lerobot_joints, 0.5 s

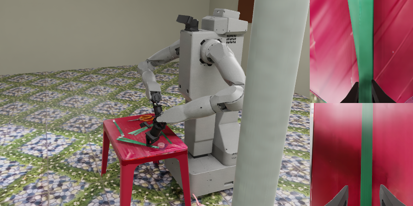R joints -51 -43 97 117 -40 -48 13, 309 36 38, -6 46 -89, 100 -2 -8, 35. L joints 44 68 -81 -110 49 39 8, 476 235 42, 29 -33 -90, -83 -56 -7, 14. Camera 979 1692 870, -33 -88 -34, -94 35 0
{"right_j1.pos": -51.3, "right_j2.pos": -42.8, "right_j3.pos": 97.2, "right_j4.pos": 117.2, "right_j5.pos": -40.5, "right_j6.pos": -48.0, "right_j7.pos": 12.6, "right_grip.pos": 39, "left_j1.pos": 44.3, "left_j2.pos": 68.0, "left_j3.pos": -80.6, "left_j4.pos": -109.7, "left_j5.pos": 48.8, "left_j6.pos": 38.5, "left_j7.pos": 8.1, "left_grip.pos": 16}

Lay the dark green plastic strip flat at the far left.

{"right_j1.pos": -48.9, "right_j2.pos": -42.5, "right_j3.pos": 96.3, "right_j4.pos": 114.8, "right_j5.pos": -37.4, "right_j6.pos": -46.8, "right_j7.pos": 14.3, "right_grip.pos": 38, "left_j1.pos": 50.1, "left_j2.pos": 58.0, "left_j3.pos": -82.8, "left_j4.pos": -104.9, "left_j5.pos": 41.3, "left_j6.pos": 40.0, "left_j7.pos": 16.2, "left_grip.pos": 8}
